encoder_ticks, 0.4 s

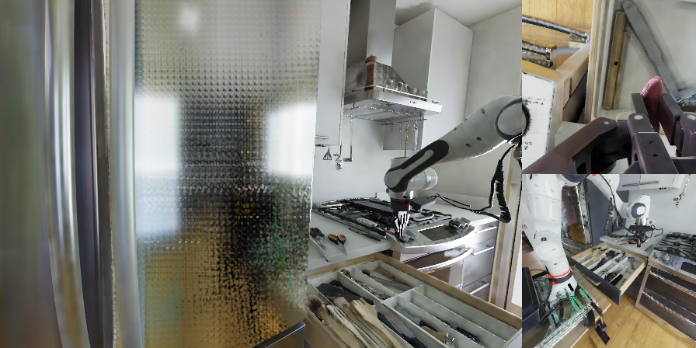R joints -16 15 -1 -111 -5 129 -25, 592 -190 89, 1 -9 -100, -19 98 -9, 17. Camera -46 730 429, 93 -35 -9, -35 -94 3
1871,2223,2039,786,1993,3521,1761,17

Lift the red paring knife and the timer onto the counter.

1895,2378,2046,1011,1988,3422,1799,0
